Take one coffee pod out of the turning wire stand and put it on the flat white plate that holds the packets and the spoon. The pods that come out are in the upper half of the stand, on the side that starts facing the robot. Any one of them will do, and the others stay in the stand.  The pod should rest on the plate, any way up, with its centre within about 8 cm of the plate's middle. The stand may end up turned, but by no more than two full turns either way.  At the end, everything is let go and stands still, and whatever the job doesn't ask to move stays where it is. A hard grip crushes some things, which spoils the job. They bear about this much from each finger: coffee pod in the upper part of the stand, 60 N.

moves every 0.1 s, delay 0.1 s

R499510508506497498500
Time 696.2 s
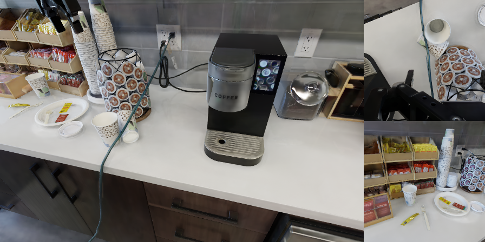C537 R427532383514599506419508559089e352459278

R499520515512493496500
R497529521517490494493
R494533521520488494493
R492533519521487493491
R491531518522487493500
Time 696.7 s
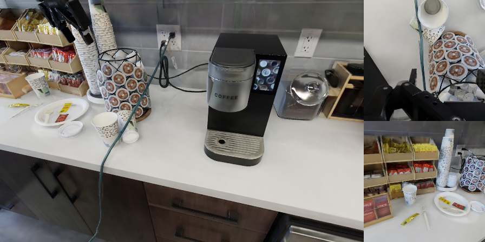C537 R428540390518596520416505554081e352459277

R492529518522487493494
R493528518522487493500
R495526518520488493494
R498523517517490494500
R500520516514491494500
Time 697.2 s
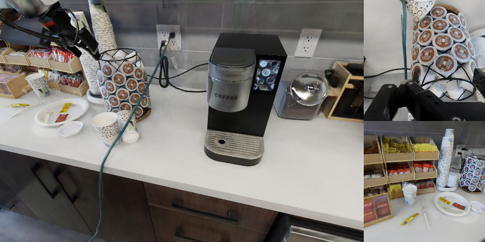C537 R426552400521584550408499540072e356459276

R501513511510494496500
R502510510508495496500
R503507509507495496500
R503506509507496496500
R502507508506496497500
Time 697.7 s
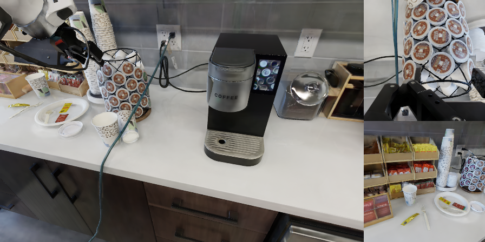C537 R427558404520576562406499533071e364460278

R502507508506496497500
R501506508505496497500
R501505508506496497500
R500501506505497498500
R499498504505497499500
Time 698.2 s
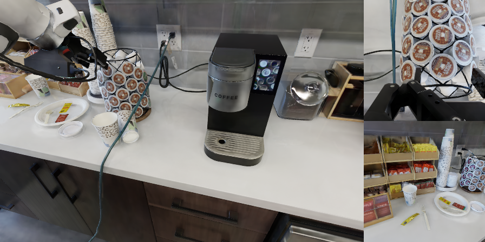C537 R428562407521572566405501530071e372462280

R499495502504498500500
R499494501503498500500
R499495500
R499495500
R499496500
